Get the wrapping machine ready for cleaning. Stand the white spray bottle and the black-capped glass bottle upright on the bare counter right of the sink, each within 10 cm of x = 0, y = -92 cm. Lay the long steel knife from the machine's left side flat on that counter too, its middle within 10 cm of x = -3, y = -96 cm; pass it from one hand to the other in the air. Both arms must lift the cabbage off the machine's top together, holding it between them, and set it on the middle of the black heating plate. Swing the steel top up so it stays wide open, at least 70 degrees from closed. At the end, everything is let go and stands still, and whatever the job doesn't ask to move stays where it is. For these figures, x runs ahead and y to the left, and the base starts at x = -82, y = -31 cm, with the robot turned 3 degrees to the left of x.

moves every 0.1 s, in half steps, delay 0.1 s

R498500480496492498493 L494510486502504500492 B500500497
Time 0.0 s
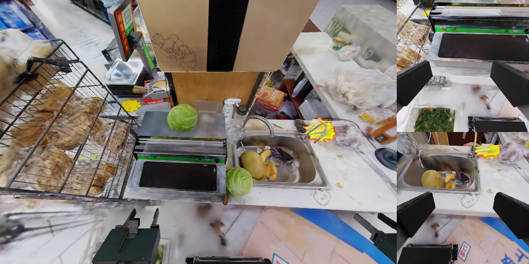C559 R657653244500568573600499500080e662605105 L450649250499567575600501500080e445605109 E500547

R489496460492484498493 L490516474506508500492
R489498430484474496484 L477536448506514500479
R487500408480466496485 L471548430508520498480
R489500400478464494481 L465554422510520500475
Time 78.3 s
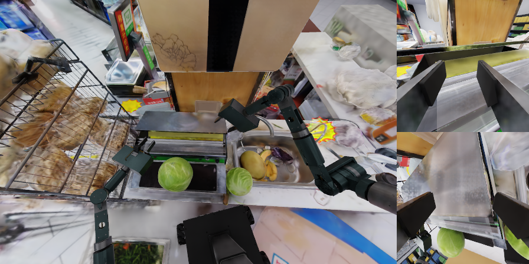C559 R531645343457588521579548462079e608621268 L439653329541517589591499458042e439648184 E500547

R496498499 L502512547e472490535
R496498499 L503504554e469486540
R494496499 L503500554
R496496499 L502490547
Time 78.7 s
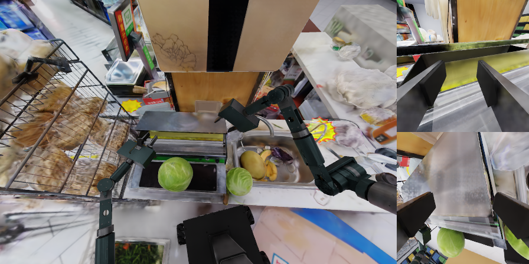C559 R531645343457588521579548462079e608621268 L439655338541517589591499458042e435647191 E500547

R496498499e511498506 L502486539
R500498498e513500507 L500480527
R506498499 L501476516e483492513
R515498499 L499472514e481494510
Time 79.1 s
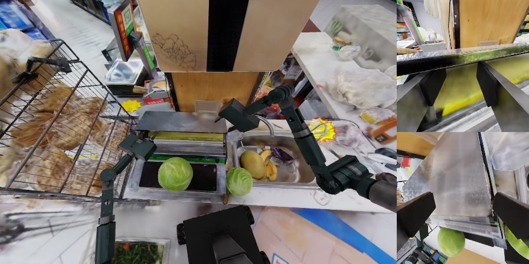C559 R531644343456587521579549462079e610621269 L439655345541519589591498458041e434644198 E500547

R521500496 L499466512
R529498498502500502500 L499460516
R533496501 L500458516
R538486504505500507500 L500456520
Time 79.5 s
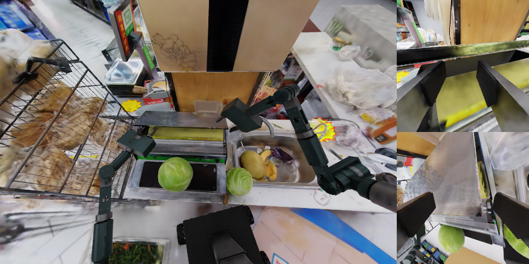C559 R533643342454586522578551463079e613623268 L439649348541519589591498458041e431643200 E500547

R541474507506500511500 L500458520
R547470510507500514500 L499460522
R547464510507500516500 L501462525e482484525
R539474509506502511500 L502462529e482482527
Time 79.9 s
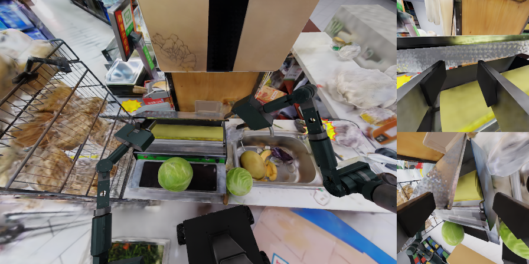C559 R542637343446580525573559466079e619627267 L440641352541519589591498459041e431641205 E500547

R529480506504502509500 L502464529
R514490501 L499466531
R504498501 L501468533
L502468535
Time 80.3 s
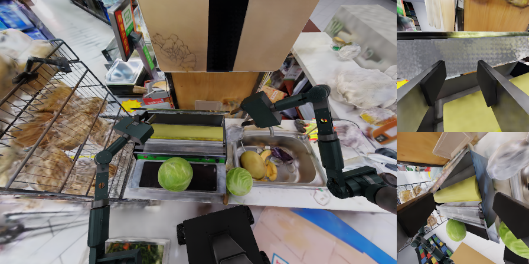C559 R547633344442576527568564466079e623629266 L440635358541519589591498458041e429637211 E500547

L502470535
L502474535
L502476535
L501478533e483474529
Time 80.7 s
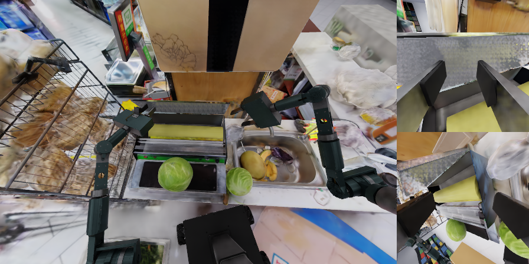C559 R547633344442576527569564466079e623629266 L440630366541519589591498459041e428632218 E500547

L501482531e482474527
L502486529
L500488527
L501490515
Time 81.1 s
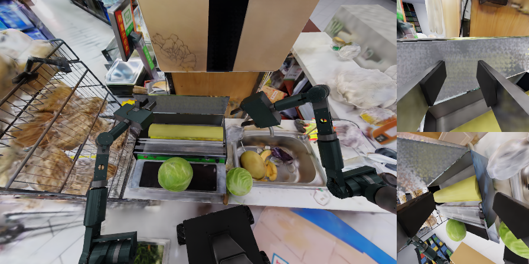C559 R547633344442577527569564466079e623629266 L441627372541518589591498459041e426628223 E500547

L499494504
hold
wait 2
L493494486
L486492470
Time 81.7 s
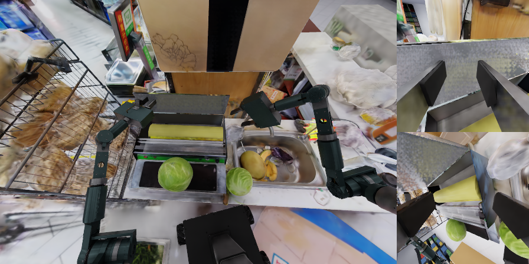C559 R547633344442577527569564466079e623629266 L441625373541517590591499459041e426627224 E500547

L476490450
L470492434
L465490429
L465490429
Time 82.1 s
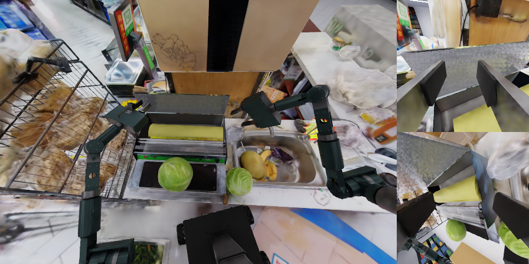C559 R547633344442577527569564466079e623629266 L436622362541517590591499458041e424632216 E500547

L471494444
L480496459
L490500479
L497500495
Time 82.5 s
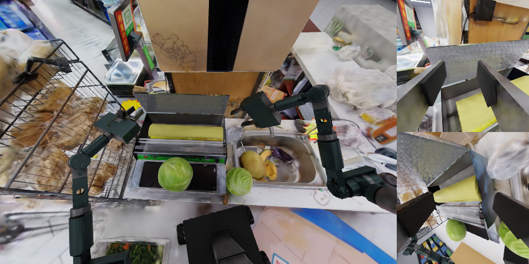C559 R547633344442577527569564466079e623629266 L431620352541517590591500459041e421637208 E500547

hold
hold
hold
hold
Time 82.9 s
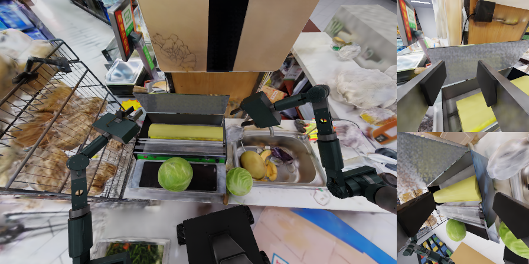C559 R547633344442577527569564466079e623629266 L430620351541517590591500459041e421637208 E500547

hold
hold
hold
hold
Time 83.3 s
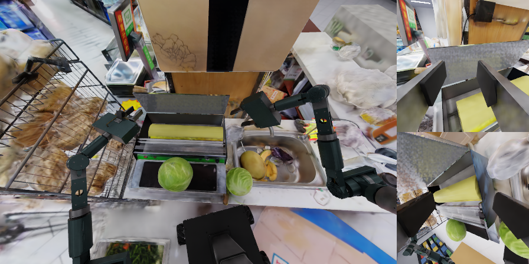C559 R547633344442577527569564466079e623629266 L430620351541517590591500459041e421637208 E500547

hold
hold
hold
hold
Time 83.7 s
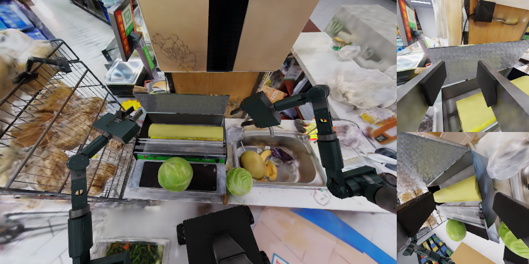C559 R547633344442577527569564466079e623629266 L430620351541517590591500459041e421637208 E500547

done
